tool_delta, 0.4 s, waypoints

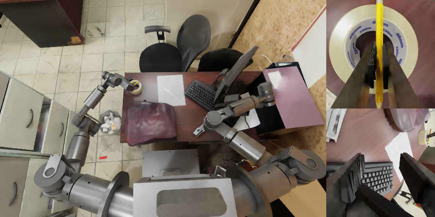R 360 1048 359, -67 73 16, -64 -67 37, 40. L -249 1198 599, 42 89 20, 70 -17 -70, 6. Camera 1259, -1 95 32, 100 1 0

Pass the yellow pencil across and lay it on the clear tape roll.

R499499500500500500499 L497499505500500500520
